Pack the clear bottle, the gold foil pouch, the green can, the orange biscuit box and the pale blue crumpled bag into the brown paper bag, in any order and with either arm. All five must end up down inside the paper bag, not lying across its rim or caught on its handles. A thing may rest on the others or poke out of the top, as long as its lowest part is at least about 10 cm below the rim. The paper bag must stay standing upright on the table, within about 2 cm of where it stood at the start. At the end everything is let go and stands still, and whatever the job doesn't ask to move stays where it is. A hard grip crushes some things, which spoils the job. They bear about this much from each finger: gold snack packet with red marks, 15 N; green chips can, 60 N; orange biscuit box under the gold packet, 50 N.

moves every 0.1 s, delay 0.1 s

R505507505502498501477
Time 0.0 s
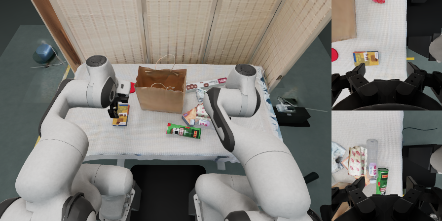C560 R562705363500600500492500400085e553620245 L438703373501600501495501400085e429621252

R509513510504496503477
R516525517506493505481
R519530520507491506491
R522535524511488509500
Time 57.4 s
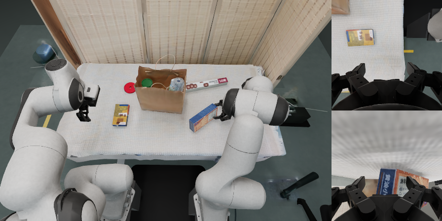C560 R574772408416553510488499401085e576648343 L406703369502600501495501400085e430623250

R515494497
R513474503499490502483
R508457507499481503483
R506464511498474503487
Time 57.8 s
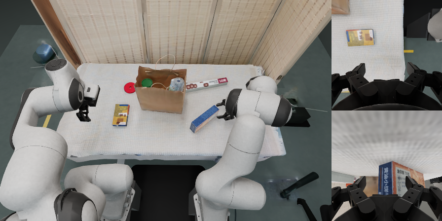C560 R578766408414551503496500400076e578649343 L406703369502600501495501400085e430623250

R506485507498472503500
R506502503497470504500
R507499506498471504500
R507492507499475503500e514543513
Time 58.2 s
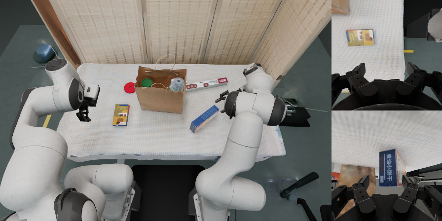C560 R580760410418547467536498407068e582661349 L406703369502600501495501400085e430623250

R506494505499480502500
R505499502499487502500
R504499502500490501500
R502498502500494501500
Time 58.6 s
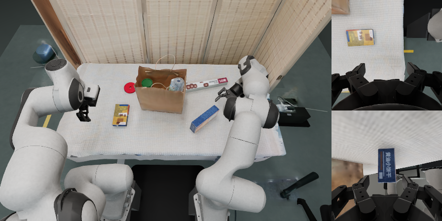C560 R581758412428544447559499419068e585676353 L406703369502600501495501400085e430623250

R503498501500496500500
hold
hold
hold
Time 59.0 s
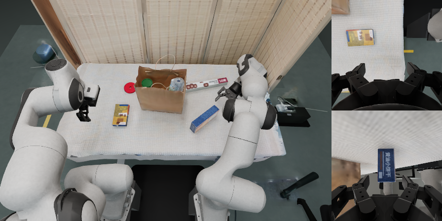C560 R582757412430543443563499422068e585680354 L406703369502600501495501400085e430623250

hold
hold
R492512493
R484524486500499500500
R480528482
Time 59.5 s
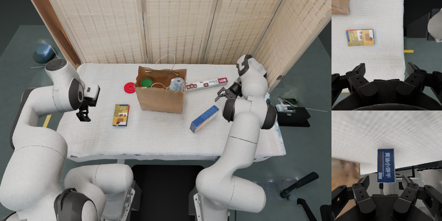C560 R580760411430543443563499422068e585679354 L406703369502600501495501400085e430623250

R482521485
R487511488
R487509487
R491507492
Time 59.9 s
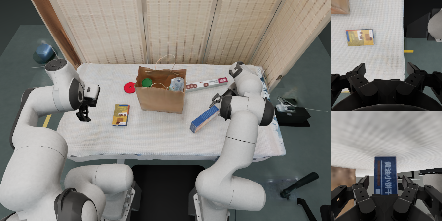C560 R573767405431543442564499423068e580674354 L406703369502600501495501400085e430623250

R497502498
R502499501501500500460
R502499500500500500460
R499500499500500500460
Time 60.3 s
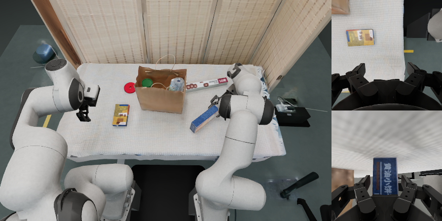C560 R572768403431544442564500423059e579671354 L406703369502600501495501400085e430623250

R499501500500500500460
R500501500500500500460
R500501499500500500460
R500501499500500500461
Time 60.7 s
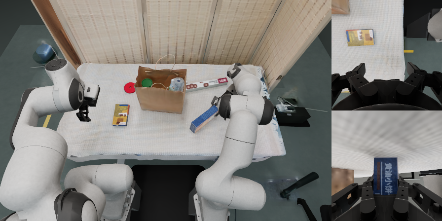C560 R572768403431543442564499423039e578671354 L406703369502600501495501400085e430623250

R500501499500500500461
R499484499
R499467499
R491449501504498498490
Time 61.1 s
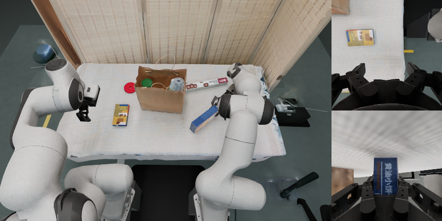C560 R571766403431543442564499423039e577669353 L406703369502600501495501400085e430623250

R484444502508497496490
R478454500508496495490
R480464499507497496490
R489477500505498497490
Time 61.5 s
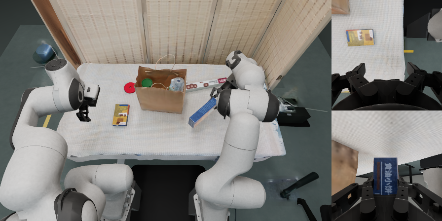C560 R565745404436553444567503426039e571651347 L406703369502600501495501400085e430623250

R493482499504499498490
R495488499502499498490
R495492500502499499490
R498496500e503496496
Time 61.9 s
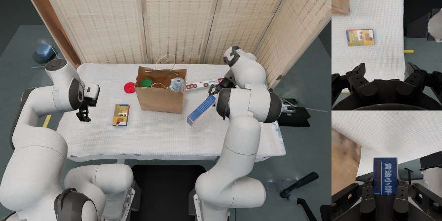C560 R562739404439557446569505427038e568645343 L406703369502600501495501400085e430623250

R500497500e505497497
R500497500
R500497500
R498497500
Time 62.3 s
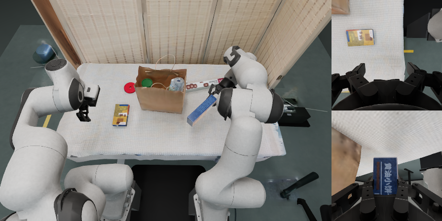C560 R562739404439558446569506428038e569644342 L406703369502600501495501400085e430623250

R499497500
hold
hold
hold
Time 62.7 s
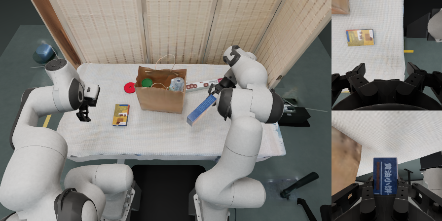C560 R562738404439558446569505428038e569643341 L406703369502600501495501400085e430623250

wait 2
R495492500501500499490
R490485499503499498490
R481474498506498497490
R477469497507497496490
R470460495509497495490
